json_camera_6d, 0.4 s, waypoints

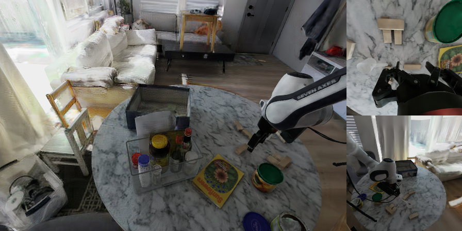R 359 137 739, -10 77 62, -79 32 -53, 89. Camera 600, 7 -78 -63
{"arm": {"position": [0.359, 0.137, 0.739], "rotation": [0.610, 0.542, -0.578, -0.786, 0.325, -0.526], "gripper": 0.089}}

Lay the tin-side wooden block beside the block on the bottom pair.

{"arm": {"position": [0.324, 0.144, 0.775], "rotation": [0.605, 0.532, -0.592, -0.793, 0.337, -0.508], "gripper": 0.088}}
